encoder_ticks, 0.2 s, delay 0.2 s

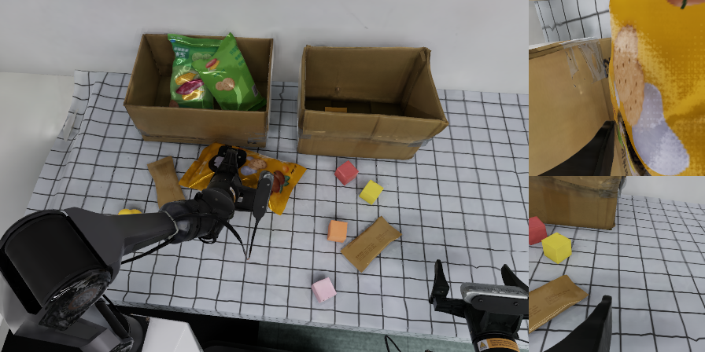R joints 2 -1 2 -6 26 -3, 171 -311 133, 91 -6 -40, 0 -99 16, 100. L joints -38 96 -39 85 26 -19, 334 146 66, 66 2 -75, -74 14 -66, 99. Camera 2 41 787, 43 4 -90, 11 -99 1
2068,2042,2070,1977,2339,2018,100,1613,3137,1602,3016,2340,1836,99

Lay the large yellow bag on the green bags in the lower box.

2068,2042,2070,1977,2339,2018,100,1619,3136,1604,3026,2329,1824,90
